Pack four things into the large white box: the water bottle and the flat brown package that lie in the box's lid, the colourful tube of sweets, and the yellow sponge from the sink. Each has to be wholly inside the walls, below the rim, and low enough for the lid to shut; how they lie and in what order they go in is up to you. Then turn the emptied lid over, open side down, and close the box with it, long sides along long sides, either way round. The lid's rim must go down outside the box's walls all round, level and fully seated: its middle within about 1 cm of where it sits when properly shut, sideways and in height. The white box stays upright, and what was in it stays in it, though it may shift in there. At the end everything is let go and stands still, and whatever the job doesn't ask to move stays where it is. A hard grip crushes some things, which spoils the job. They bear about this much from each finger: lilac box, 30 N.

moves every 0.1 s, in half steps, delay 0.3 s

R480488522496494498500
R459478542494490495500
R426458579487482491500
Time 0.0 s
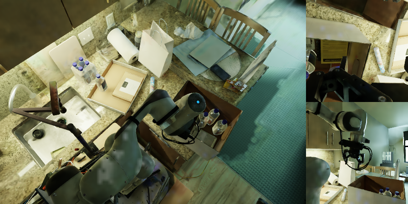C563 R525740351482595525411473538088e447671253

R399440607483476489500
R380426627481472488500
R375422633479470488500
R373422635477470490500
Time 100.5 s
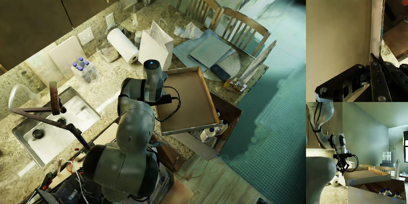C563 R508762379505600497402505478003e480655270

R546488430508456503496e500560402
R539490438508460503496
R541490440508460505496
R547492442508460503496
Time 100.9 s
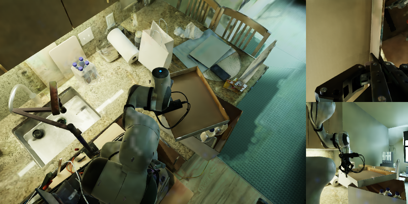C563 R518762368506600497408504461003e479660260

R536492455508466503496
R543492458508466503496
R547492458506462503496
R534492471506470503496
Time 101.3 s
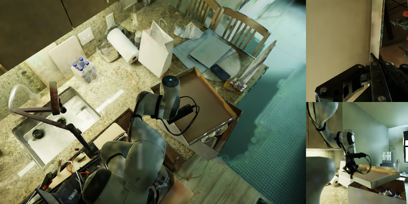C563 R527762359505600499415503447003e479664253

R541490468506468503496
R551488467506466501496
R565488460506462501496
R573488458506460503496
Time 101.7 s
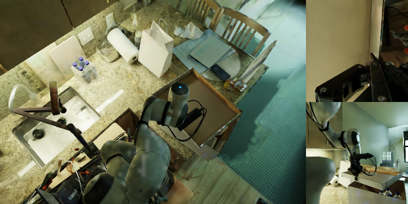C563 R535763353504600499423503437003e478667249

R563500462506464503496
R554510469506468503496e520520478
R531510485506476501496e518518480
R514518501506482501496
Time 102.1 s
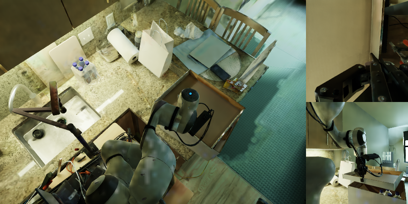C563 R546764346504600500434503425003e479668248

R501522514506486501496
R496526522508490501496
R494526525508490501496
R494524525508492501496
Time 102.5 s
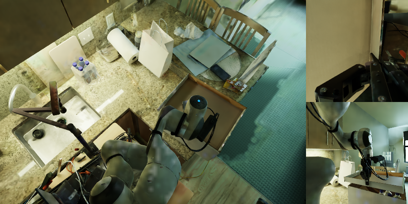C563 R550767341503600499439501421003e480669247

R494520525508492501496
R494518525510492499496
R494518525508492499496
R492520523508492501496
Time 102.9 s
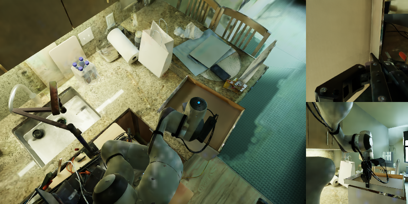C563 R550771341503600499439501420003e482668248

R490520521508494501496e518506494
R490516521508494501496e517508492
R490510521508494501496
R488504521506494501496
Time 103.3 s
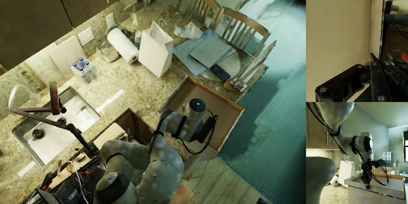C563 R551774341503600500440502420003e482668249

R488502521506494501496
R488500521506494501496
R488500521506496501496
R490500519506496501496
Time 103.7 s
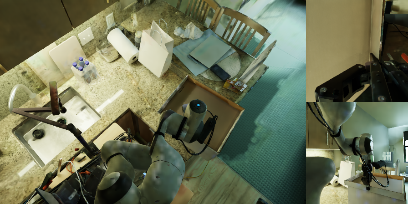C563 R551775341503600500440502420003e484668249

R493498517506498499496
R497498510
R499496506
R500496502
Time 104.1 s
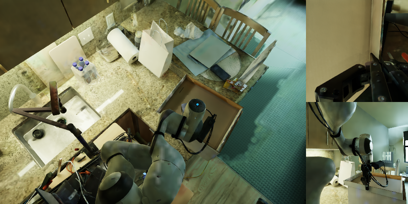C563 R550775343503600501442502419003e484668249

hold
hold
hold
hold
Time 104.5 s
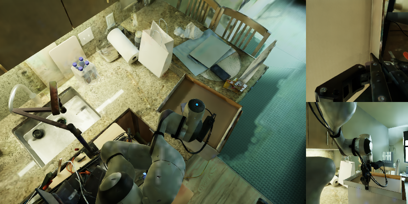C563 R550775344503600502442504419003e485668248

hold
hold
hold
R500500496500500500532
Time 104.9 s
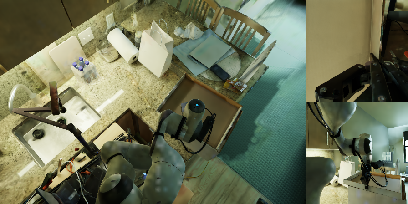C563 R550775344503600503442504419003e484669248

R500500498500500500532
R500500498500500500531
R500500498498500500521
R495466492498500500513
R489430487
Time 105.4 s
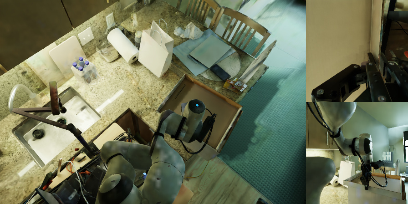C563 R550774344503600504442505419022e484669247

R475398494492492501500
R464380505486488501500
R452402530470470499505
R444432553454454498505
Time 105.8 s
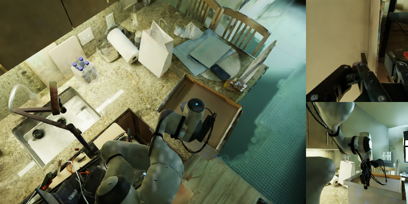C563 R549769343505600502442504419035e483670246

R436464576440442497507
R436482592431438496500
R440490597425438494506
R444490601423438493500
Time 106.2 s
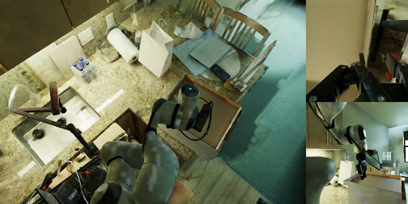C563 R542756348509599490457495410041e485668250

R449488603421438491506
R449488605421440489500
R447488607421440489506
R443488607423440489500
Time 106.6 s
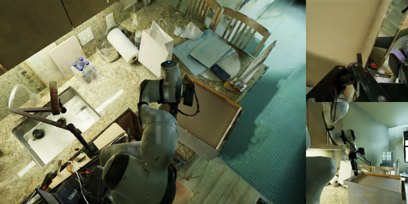C563 R532756361522591465486467407047e492657273

R439488610423440489507
R435488610423442489500
R433488610423442489506
R431490612425442488500
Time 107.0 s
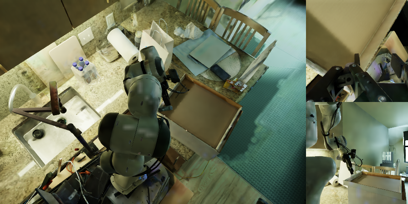C563 R525754375543573447510438422054e485651304

R441498609425442486506
R453504604426440484500
R486532596432458476500
R514556589439476465500
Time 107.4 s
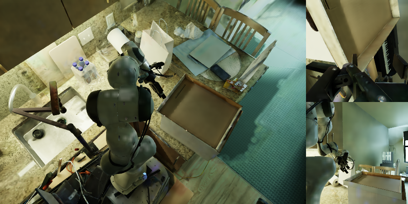C563 R517754390563552443526416452060e472654327

R543578577448492458500
R560594569452498456500
R559590559460502459500
R553582552465502463500
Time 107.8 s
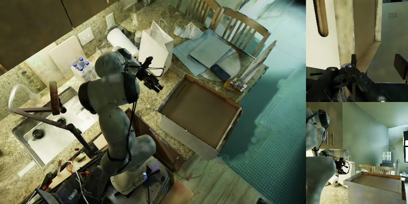C563 R517759401579528446521404481063e461666346

R528552540474502474500
R505526530483502483500e488576551
R488504521489502493500e494542525
R481494514492502497500
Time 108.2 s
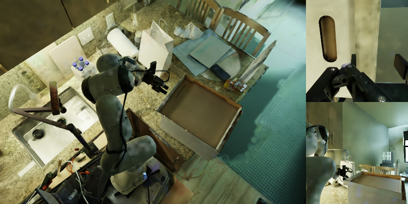C563 R528772407582505443504400496063e456682363

R479494510492502499500
R480498504492502501500
R484504501494500501500
R490508499
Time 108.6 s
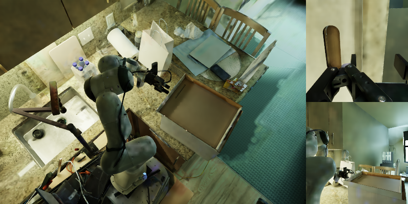C563 R529773409582501442500400498063e455688367

R496508498
R500504498
hold
hold
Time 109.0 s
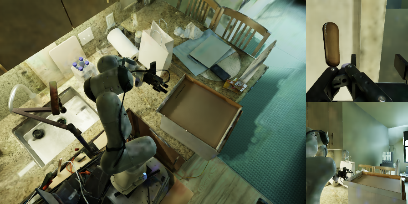C563 R527773410582500443500400501063e455689367

hold
hold
hold
hold
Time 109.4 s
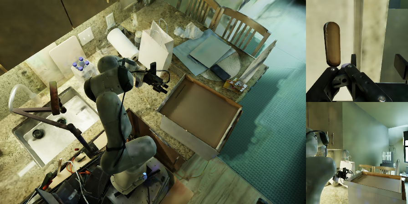C563 R527773410582500442500400501063e455690368

hold
R515500491500502500500
R531500483
R540500474
R546500470
R536500477
R523502486
R513502493
R508502495504496504500
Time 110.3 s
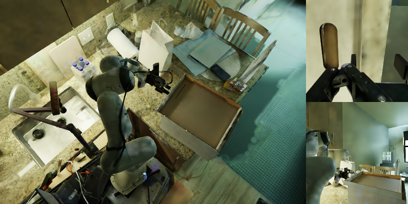C563 R532773407580498440499400502063e457689368

R506500495
R504498496
R502498498
hold
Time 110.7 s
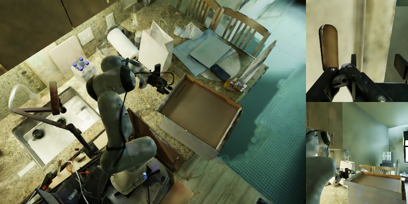C563 R533773406580499440500400502063e457689368

hold
R500502502500500498496
R500500502
R502500502500500498493
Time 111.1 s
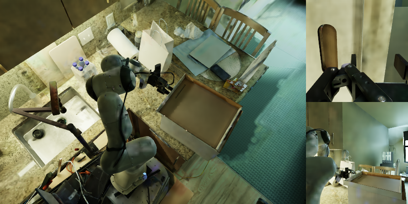C563 R533773406581500441501400501063e457687367

R502502502
R500502502500500498495
hold
R500502502498500500460
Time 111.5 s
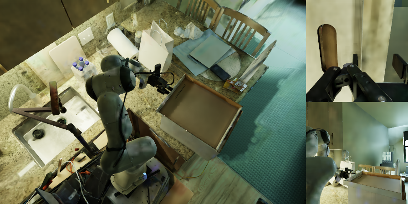C563 R533773406581500441500400500056e457687367

R500502502498500500460
R500502502498500500460
R500502502498500500460
R500502502498500500462
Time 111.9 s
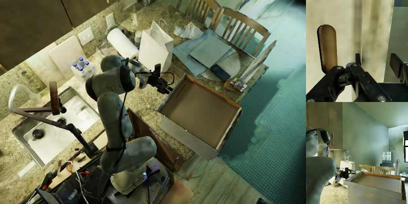C563 R533773406581500441500400500041e457687367

R500500502500500500462
R500500502500500500462
hold
hold
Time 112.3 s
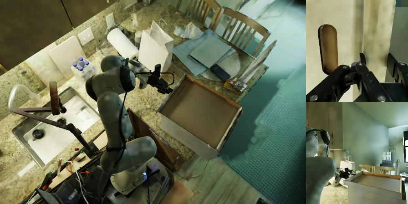C563 R534773405581500441500400501038e457687367

R500466502498500498490
R500432502498500496490
R497380494510502501490
R492334483521504508490
R489302471534504517490
R490286457540504525490
R491286445544506526490
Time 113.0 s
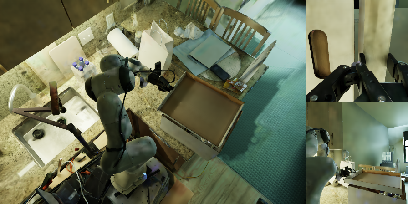C563 R534764408581500442498400497038e458681362

R493292436548506526490
R492302434552508524490
R493308436554510521490
R491310439556512519490
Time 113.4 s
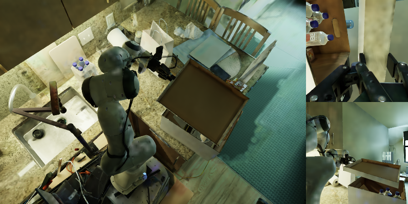C563 R533733406578520441507403475038e465664344

R491310445558514519490
R490322451561522515490
R488334455563528513490
R484352459563536511490
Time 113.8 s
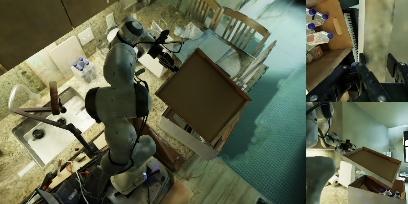C563 R533704400572544446515415449038e475653323

R479364462563542513490
R479376466563544513490
R481382467563546513490
R484406473559552505490
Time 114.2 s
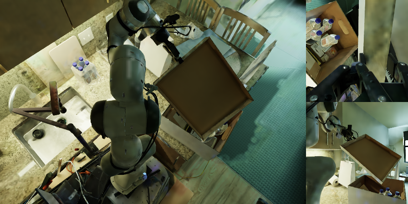C563 R534680394562564455510436424038e482650311

R486428477554558499490
R486448481548564496490
R487462485543566492490
R489470487543568492490
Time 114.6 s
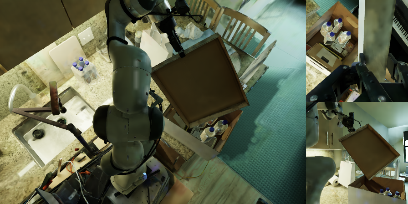C563 R534665390551578464492463407038e484650307

R489476491543568492490
R491482493541568488490
R493488493541566486490
R494496495536566479490
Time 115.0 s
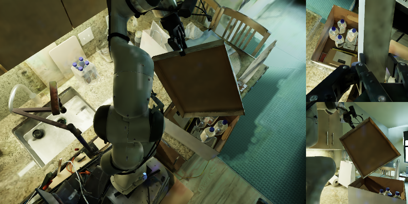C563 R535660388545583468461485409038e484650306

R494502497534566475490e485498489
R496510500531564469490e485498489
R500518504531564467490
R505530508529564465490
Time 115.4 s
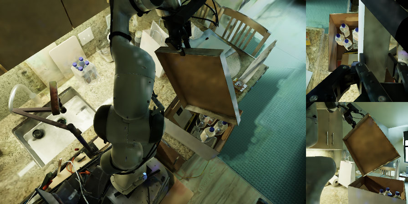C563 R536659386543585468433506426038e484650306

R509536507529564463490
R513552509524560456490
R515566511522554448490
R517588515517550440490
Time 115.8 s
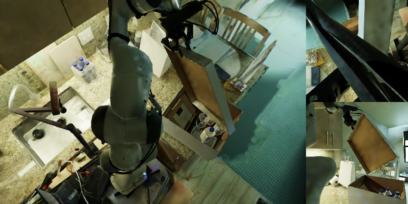C563 R536662387545582466416526453038e483649305

R515604515515546437490
R515624515512542435490
R517636515512538433490
R519656514510532431490
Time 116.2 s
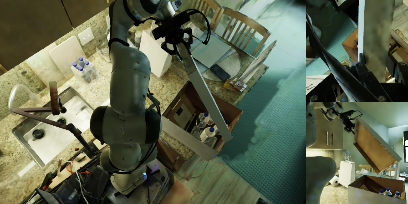C563 R538673389555572459417551479038e482649306

R519670516508528429490
R520676520504522431490
R520674524502518434490
R521666530499514438490
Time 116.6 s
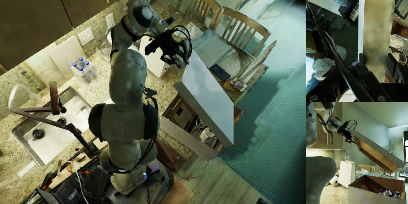C563 R540695393567554450435576496038e480650311

R521656536497510442490
R519642534496508452490
R517630531497506460490
R512608521498504472490
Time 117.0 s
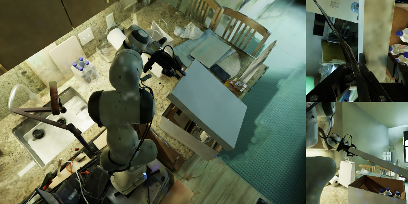C563 R542722396577532444461592499038e476654326

R509588513498502480490
R507548511501502488490
R505518510501502494490e510514521
R503498508e513504507
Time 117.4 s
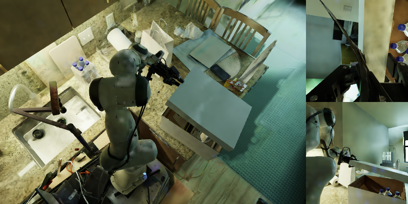C563 R544742399580517442476597496038e473661342

R505488506
R502486500
R502486498
R500486496
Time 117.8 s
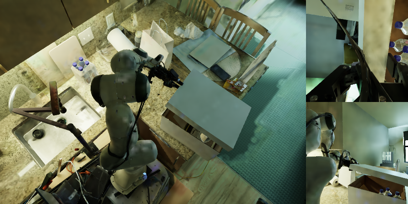C563 R544746401580516442477597496038e473663347

R497488494
R497492494
R498494496
R498496498
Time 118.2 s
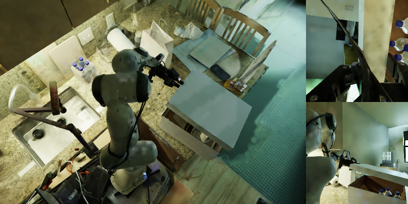C563 R544745401580516442478598497038e474663347

R500498498
hold
hold
hold
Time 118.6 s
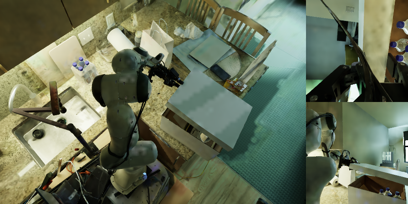C563 R544745401580516442479598497038e474663347

hold
R500518498
R498534498
R498550498
R498566500500498502490
R498574502
R500576502
R498564500
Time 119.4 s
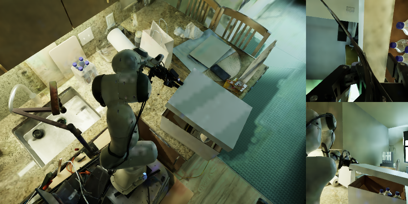C563 R544747400580515442479598496038e473664347

R496552498
R490538495502504504490
R487530491503504506490
R485526489505504506490
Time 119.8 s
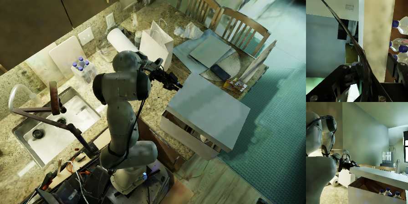C563 R544754400581514443480598495038e473666350

R485526487504504504490
R485528489508504501490
R487530491510506499490
R488536495512506497490
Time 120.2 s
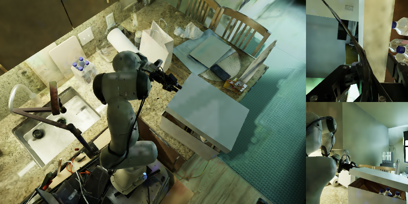C563 R543755399581514442480598495038e473667351

R490542499512506497490
R490546501510504497490
R490550505510504497490
R487550509508504497490
